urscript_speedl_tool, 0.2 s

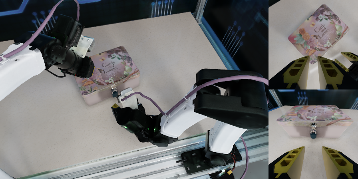R -47 647 355, -43 42 80, 88 1 48, 42. L -171 527 421, 13 89 44, 96 0 -29, 20. Camera 702, 0 84 54, 100 0 0

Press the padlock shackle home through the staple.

speedl(in_tool([0.003, 0.003, -0.001, -0.01, 0.01, 0.02]), a=5) # right
rq_move(140) # right
speedl(in_tool([0.000, 0.000, 0.000, 0.00, 0.00, 0.00]), a=5) # left
rq_move(199) # left
